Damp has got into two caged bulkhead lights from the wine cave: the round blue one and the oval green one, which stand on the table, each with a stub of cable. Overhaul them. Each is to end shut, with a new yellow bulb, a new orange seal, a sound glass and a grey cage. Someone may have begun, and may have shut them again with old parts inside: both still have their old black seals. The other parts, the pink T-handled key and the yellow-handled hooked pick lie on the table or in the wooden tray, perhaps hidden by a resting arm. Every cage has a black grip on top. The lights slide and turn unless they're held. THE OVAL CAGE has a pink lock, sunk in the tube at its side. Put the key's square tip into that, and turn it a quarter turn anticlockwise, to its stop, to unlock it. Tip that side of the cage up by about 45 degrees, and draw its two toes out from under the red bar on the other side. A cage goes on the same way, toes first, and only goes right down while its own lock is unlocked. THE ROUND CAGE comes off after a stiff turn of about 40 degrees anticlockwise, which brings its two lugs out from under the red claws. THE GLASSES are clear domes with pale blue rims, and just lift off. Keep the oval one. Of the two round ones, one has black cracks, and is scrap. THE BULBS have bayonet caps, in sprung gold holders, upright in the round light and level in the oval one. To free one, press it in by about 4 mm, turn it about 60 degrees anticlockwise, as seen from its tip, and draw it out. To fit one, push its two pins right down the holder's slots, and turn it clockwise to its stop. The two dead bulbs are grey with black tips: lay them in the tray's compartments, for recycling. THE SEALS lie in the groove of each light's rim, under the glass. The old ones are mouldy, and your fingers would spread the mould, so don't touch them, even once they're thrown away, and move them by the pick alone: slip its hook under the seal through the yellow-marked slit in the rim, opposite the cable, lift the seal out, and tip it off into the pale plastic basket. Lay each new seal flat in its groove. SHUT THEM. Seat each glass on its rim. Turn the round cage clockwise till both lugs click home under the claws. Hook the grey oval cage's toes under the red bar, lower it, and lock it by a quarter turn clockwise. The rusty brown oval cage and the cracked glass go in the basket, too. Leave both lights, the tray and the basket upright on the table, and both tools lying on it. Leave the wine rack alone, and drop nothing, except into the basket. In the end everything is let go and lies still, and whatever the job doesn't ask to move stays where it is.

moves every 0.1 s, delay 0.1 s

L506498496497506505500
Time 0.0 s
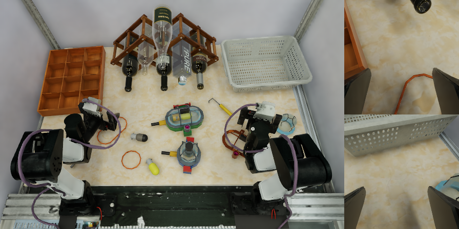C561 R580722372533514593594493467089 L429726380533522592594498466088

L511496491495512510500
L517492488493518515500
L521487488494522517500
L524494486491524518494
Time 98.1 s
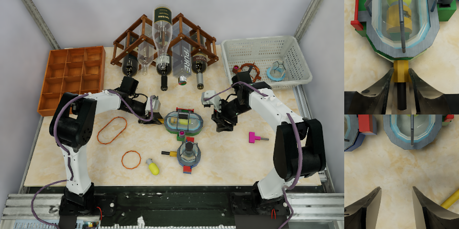C561 R535722359436576503514508599042 L484738371587548488484505401020

R456470520513498537500 L495504494496500501490
R466472518512499529500 L495503494496499501490
R469471517512498528500 L495503494496499501490
R472470516512498526500 L495503494496499501490
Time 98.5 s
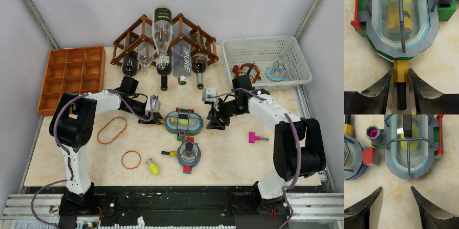C561 R526721361419558507514508599038 L484738371587548488484505401020

R472472514512498525500 L495503494496499501490
R478474512511498520500 L495503494496500501490
R480474512511498518493 L495504494496499501490
R482473511511497517493 L495503494496499501490
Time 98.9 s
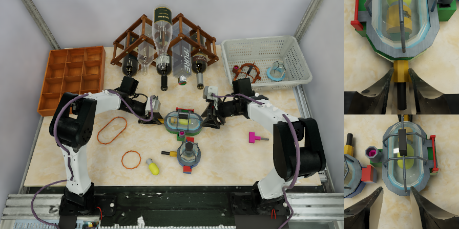C561 R521719364411544511515508599037 L484738371587548488484505401020

R483476509510497517495 L495504494496499501490
R483477507510496516500 L495504494496499501490
R483478507510496516500 L495503494496499501490
R483479506509496515500 L495504494496499501490
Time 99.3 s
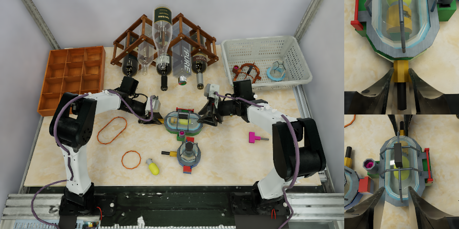C561 R518717366407535513516506598031 L484738371587548488484505401020

R485482504508496513500 L495503494496499501490
R488484503508496510500 L495503494496499501490
R491484502508496507500 L495504494496500501490
R492485501508495506500 L495503494496499501490
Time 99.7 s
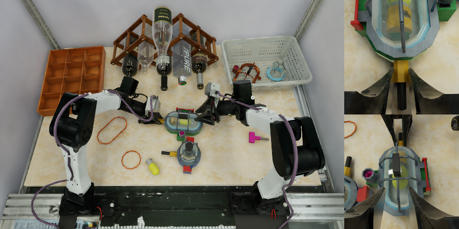C561 R516715367405527515517506598031 L484738371587548488484505401020

R493487500507495505500 L495503494496499501490
R493488499507495505500 L495504494496500501490
R494490500506496504500 L495503494496499501490
R497493501505498503500 L495503494496499501490
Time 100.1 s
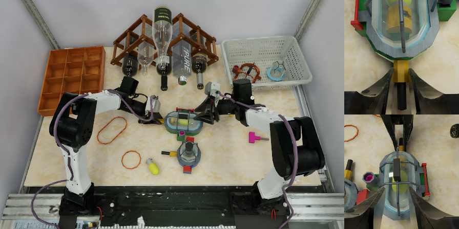C561 R514713367404524513514503599031 L484738371587548488484505401020

R499496501503499501500 L495503494496500501490
L495504494496499501490
L495503494496499501490
L495504494496499501490
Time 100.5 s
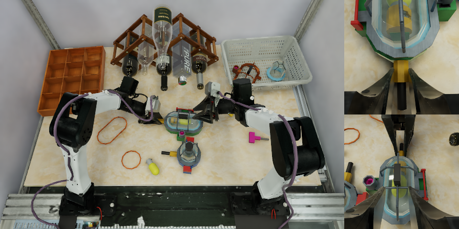C561 R514712367403521512512501599031 L484738371587548488484505401020

R492506502 L495503494496500501490
R485510503501502499500 L495503494496500501490
R480513505501503499500 L495503494496499501490
R485514506500505498500 L495503494496499501490
R490510511500506498500 L495503494496500501490
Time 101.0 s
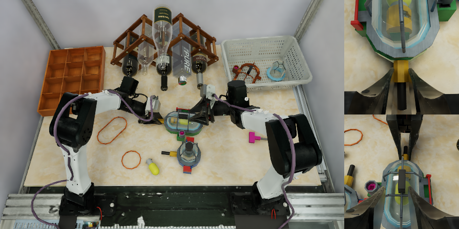C561 R509714365403521509509501600031 L484738371587548488484505401020

R493508513501507498500 L495503494496499501490
R493508512501507498500 L495503494496499501490
R494508510501506498500 L495503494496499501490
R495508509500506498500 L495503494496499501490
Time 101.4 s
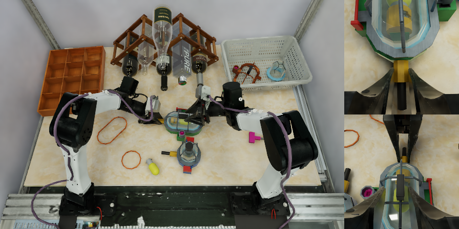C561 R506716366403521511511500599031 L484738371587548488484505401020

R495508510500506498500 L495504494496499501490
R495508509500506498500 L495504494496499501490
R495508508500505498500 L495503494496500501490
R497506508500505498500 L495503494496499501490
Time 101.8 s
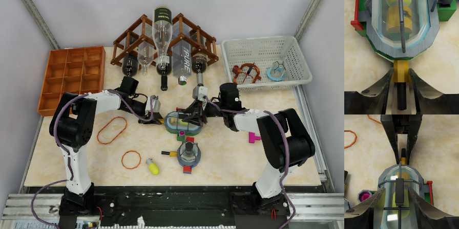C561 R503717367403521512512500599031 L484738371587548488484505401020

R500505508500505499500 L495503494496499501490
R501504508500505499500 L495503494496499501490
R502504508501505499500 L495504494496500501490
R502504507500505498500 L495504494496500501490
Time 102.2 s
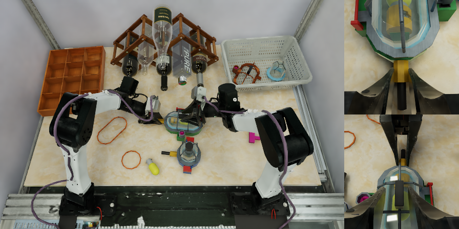C561 R503718367403521512512500599031 L484738371587548488484505401020

R502504507500505498500 L495504494496499501490
R502504506500504498500 L495503494496499501490
R501503504 L495503494496499501490
R501502502 L495504494496499501490
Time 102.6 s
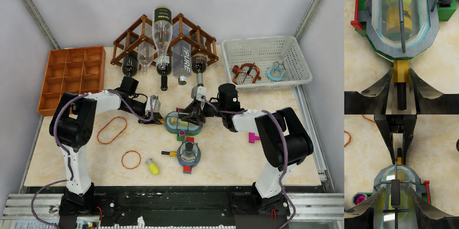C561 R503718369404522515516499599031 L484738371587548488484505401020

L495504494496500501490
L495504494496500501490
L495503494496499501490
L495503494496499501490
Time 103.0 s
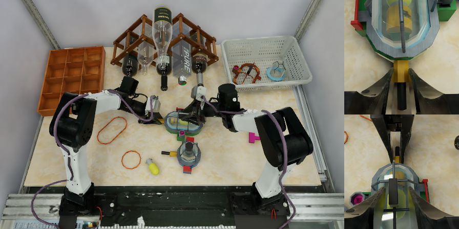C561 R503719369404523517517499599031 L484738371587548488484505401020

R499500499500499500469 L495503494496499501490
R500500499500499500469 L495503494496499501490
R500500499500499500481 L495504494496499501490
R500500499500499500489 L495503494496500501490
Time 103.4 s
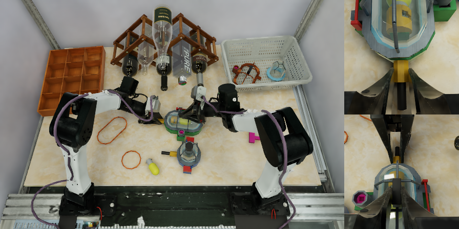C561 R503719369404523517517499599012 L484738371587548488484505401020

R500500499500499500489 L495503494496500501490
R500500499499499500489 L495503494496500501490
R499499499 L495503494496499501490
R498498499 L495503495496499501490
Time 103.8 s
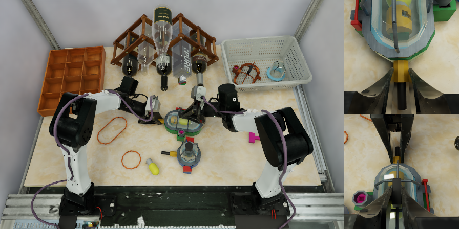C561 R503719369404523516517499599012 L484738371587548488483504401020

R498498499 L495503494496499501490
R498498500 L495503494496499501490
R498498500 L495503494496499501490
R498498499 L495503495496499501490
R499498500 L495503495496499501490
R499498500 L495503495496499501490
R499498500 L496503495496500501490
L496503495496500501490
L496503495497500501490
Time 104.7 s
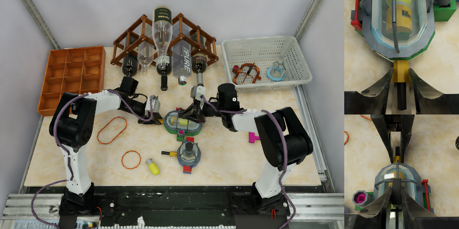C561 R503719369404523516516500599012 L484738371587548487484504401020

L496503495497499501490
R499498500 L496503495497499501490
R498498500 L496503495497499501490
R498498500 L496503495497499501490
R498498500 L496503495497499501490
R499498501 L496503495497499501490
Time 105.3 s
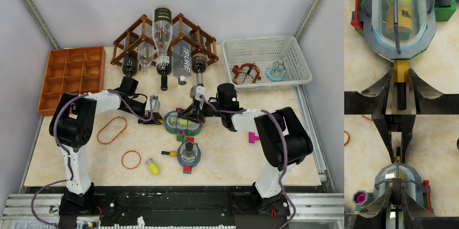C561 R502719369404524515516500599012 L483738371587548487483504401020

R500498502 L496503495497499501490
R500498502 L496503495497499501490
R500498502 L496503495497499501490
R500498502 L496503495497499501490
R500498502 L496503495497499501490
R500498502 L496503495497499501490
R500498502 L496503495497499501490
R500498502 L496503495497499501490
L496503495497499501490
L496503495497499501490
R500498502499501501490 L496503495497499501490
R501497503497501501490 L496503495497499501490
R501496504495501501490 L496503495497499501490
R501496505494500501490 L496503495497499501490
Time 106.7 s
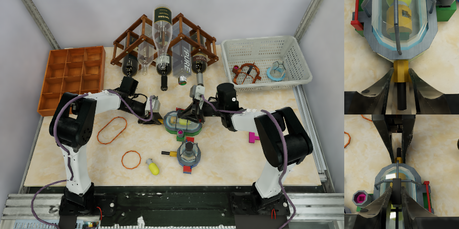C561 R502718369404523515516502599012 L483738371587548487483504401020

R500496505494499502490 L496503495497499501490
R500496504494499502490 L496503496497499501490
R500497502496499502490 L496503496497499501490
R500497500 L496503496497499501490
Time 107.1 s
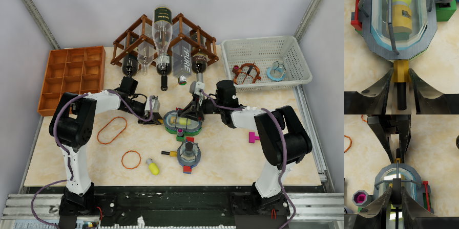C561 R502718370404524515517509598012 L483738371587547487484504401020

R500498499 L496503495497500501490
L496503496497499501490
L496503495497499501490
L496503496497499501490
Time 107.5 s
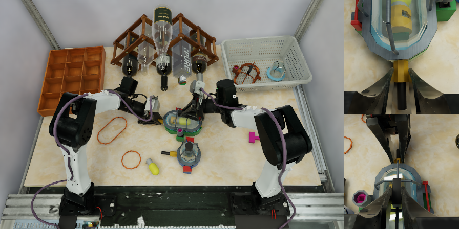C561 R502717370404524515518510598012 L483738371587547487483504401020

L496503496497499501490
L496503496497499501490
L496503496497499501490
L496503496497499501490
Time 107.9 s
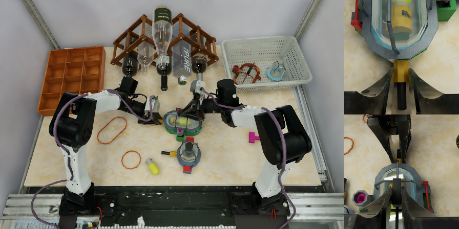C561 R502717370404523514517511598012 L483738371587547487483504401020

R500498502494499502490 L496503496497499501490
R501498505487499503490 L496503496497499501490
R502497509481499504490 L496503495497499501490
R502497510478500504490 L497503495497500501490
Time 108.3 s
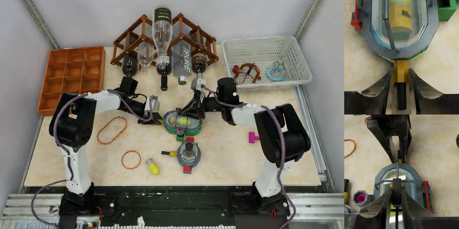C561 R502717372403522512516517597012 L483738371587547487484504401020

R502497510476500503490 L497503496497500501490
R502497510475500503490 L498503496497500502490
R502497511475500503490 L498503496497500502490
R502498511475500503490 L498503496497500502490
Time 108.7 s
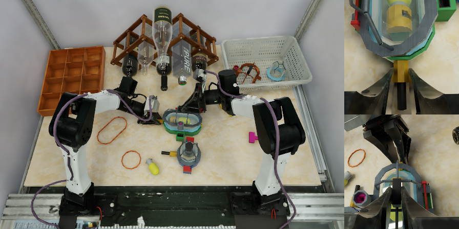C561 R503715376402520507514539591012 L483738371587547487484503401020

R502498511475500503490 L498503496497500501490
R502499512475500502490 L498503496
R502499511475500502490 L498503496
R502499511475500502490 L498503496
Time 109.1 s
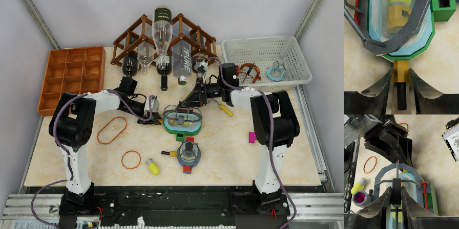C561 R504714380401517502512561579012 L483738371587547487484503401020

R502499509475500502490 L498503496
R502498507476500503490 L499503496
R501495502481500502490 L499503496
R500491497487500501490 L498503496
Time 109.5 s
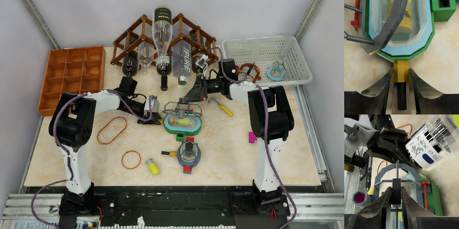C561 R504713384401514498510576564012 L483738371587547487484503401020

R500487494492500500490 L498503496497500502490
R500483493496500500490 L498503496497500502490
R499471489502500499490 L499503496497500502490
R499459485508501498490 L498503496497500502490
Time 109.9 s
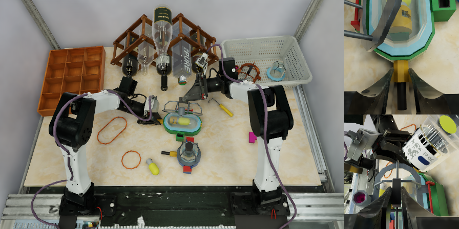C561 R504712384401513497509581558012 L483738371587547487484504401020

R499461487509501498490 L498503496497500502490
R500470491508502498490 L498503496497499502490
R499489493504502497490 L499503496497500502490
R499503495499502496490 L498503496497500502490
